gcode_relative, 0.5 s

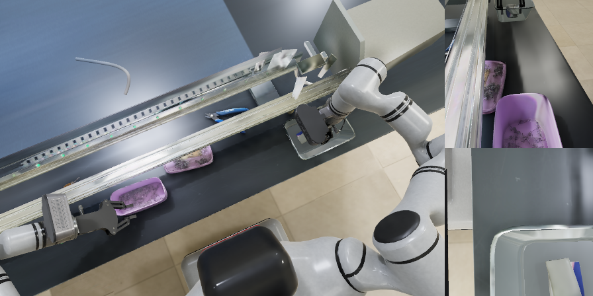R 277 -356 15, 0 0 -100, 100 -3 0, 55. L 277 213 48, -5 -76 -64, -99 10 -4, 22. Camera 136 7 886, 23 -10 -97, -41 -91 0

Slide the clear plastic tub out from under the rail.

T1 G91 G1 X0.1 Y0.0 Z4.1 A-0.1 B0.1 C-0.2 S28.8
T2 G91 G1 X-0.1 Y-0.1 Z-0.4 A0.0 B0.0 C0.0 S0.0
